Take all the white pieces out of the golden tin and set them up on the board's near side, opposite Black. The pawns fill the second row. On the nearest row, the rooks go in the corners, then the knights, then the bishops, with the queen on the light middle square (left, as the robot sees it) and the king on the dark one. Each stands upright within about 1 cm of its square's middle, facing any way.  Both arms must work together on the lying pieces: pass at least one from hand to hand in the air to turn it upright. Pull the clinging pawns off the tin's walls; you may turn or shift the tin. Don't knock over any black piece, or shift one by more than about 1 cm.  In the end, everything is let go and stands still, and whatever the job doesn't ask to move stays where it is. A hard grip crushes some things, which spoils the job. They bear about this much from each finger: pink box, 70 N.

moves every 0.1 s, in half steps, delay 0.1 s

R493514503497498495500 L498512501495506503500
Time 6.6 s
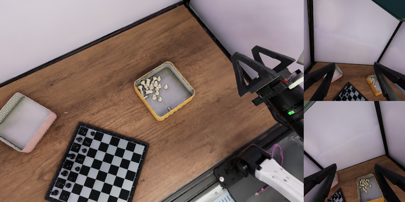C569 R549583308447498585575545548086 L436580234473491596593471524086

R489530504494496492500 L497524503488510506500
R478556507487492485500 L496548507479520511493
R471580512483490477500 L507566514472534514493
R460596511480486473500 L514580520465546517490
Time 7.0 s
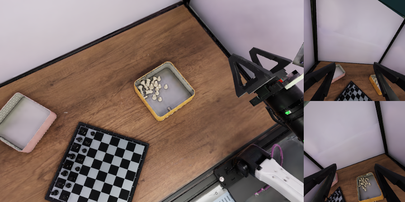C569 R549587309447502585576544547086 L433583233471495596593474527082

R456604510479482468500 L521584523463552516494
R462582505484484474500 L530566521470550514500
R462578503486482474500 L533566518472550514495
R463578502486482474500 L530566513474548514495
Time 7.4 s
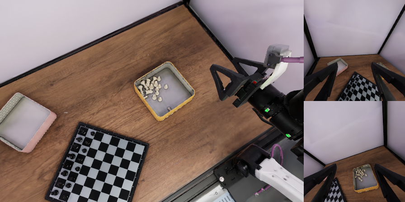C569 R544600311444518581579540546086 L430593235484510598597483517074

R467568500487484478500 L523554507478540513500
R463576502485482476500 L515556506476538513495
R463580502485482476500 L518554504476540517495
R467568499489482479500 L520536503482534516500
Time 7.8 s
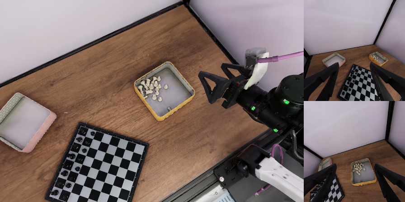C569 R540610313443530576581536547086 L431603237499523597599488504067

R465576500487482476495 L518540502482536516495
R463576500485482476495 L518544500479538518495
R467562499488482481500 L517532498484534515500
R466572498487482478500 L515538499482534514495
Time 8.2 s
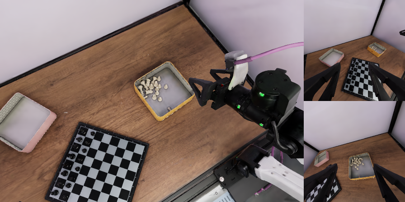C569 R536622314442542570582531548082 L430612238511536593599493491062

R467576499487482478500 L517544498482536514495
R472564498488484481500 L517530498487532513500
R467568499488482481500 L513534499484532517494
R465570500487480478500 L511544498480534516495
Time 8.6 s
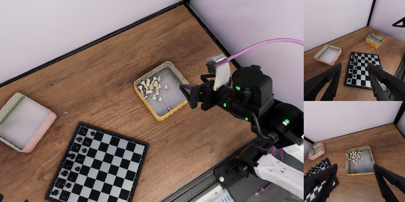C569 R532633315445555562583527550082 L429620238521547586598495479056

R468558497490482483500 L513534499484530515500
R466560498490482483500 L513538499482532516495
R465560500490482483500 L513540499480534516495
R467552500491482486500 L511532498482530514500
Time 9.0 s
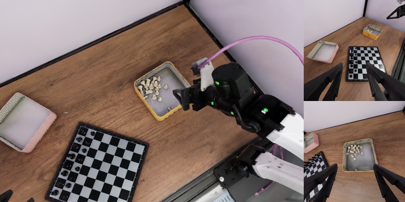C569 R528644316448567554583523552082 L429628239528557577594497467050

R469552501493482486500 L508534500483528512495
R469536501496484491500 L509530496483526512495
R467530502497484493500 L511524498485524511500
R469528503496484493500 L508520500488522509500
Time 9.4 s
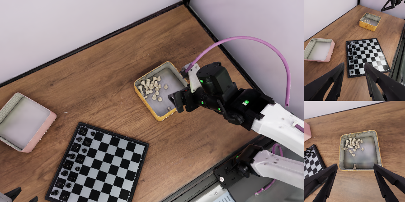C569 R526655316453576546582519554082 L428635239534566567590499456044

R473512502500488498500 L511510498492516506500
R474500504502488500500 L511506498493514504500
R472492504503488503500 L510502500495514503500
R474496506502488500500 L510504500493514503500
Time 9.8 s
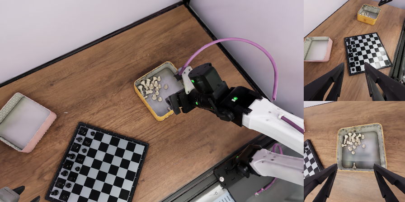C569 R525661316456580541582517555082 L428638239534571561587500451044

R472498506502490500500 L510504500494514501500
R471492508503490503500 L510502500494514501500
R471492508503490503500 L510502500494512501500
R473488508505490503500 L512500501496512501500
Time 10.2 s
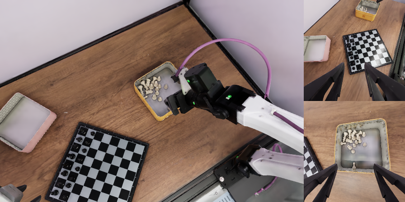C569 R524664316458582538581516556081 L427641239536574557585500447044

R473482508505490505500 L515496499498510500500
R476478507507492506500 L515492499500508498500
R476474507506492508500 L513490499500506498500
R476476505506492508500 L512490501501506496500
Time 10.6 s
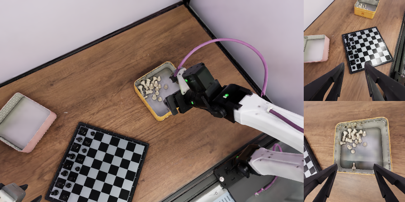C569 R523665316458583537581515557081 L427642239536576555584500445044

R478476505506492508500 L512488501499504496500
R480480506505494505500 L512490501
R487486503503496503500 L510492500
R494494501 L508496500
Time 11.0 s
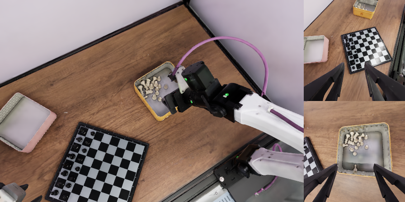C569 R521663317455581538579516559081 L428641239537576554583499444044

L504496501
R502504499 L501496502
R502504499 L501496502
R502504499 L501496502
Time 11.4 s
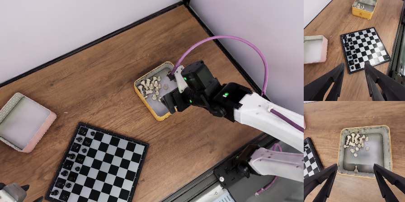C569 R520662317455581538578516560081 L428641239538576553583498444044

R502504499
R502504499
R502504499
hold
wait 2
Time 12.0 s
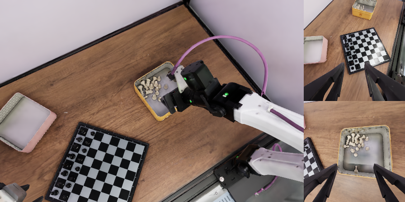C569 R520662317455581538578516560081 L429641239538575554583498444044

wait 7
R502506499493500494500
R501508496489500487500
R501510494477498476492
R497506493472498469492
R502506490467500464484
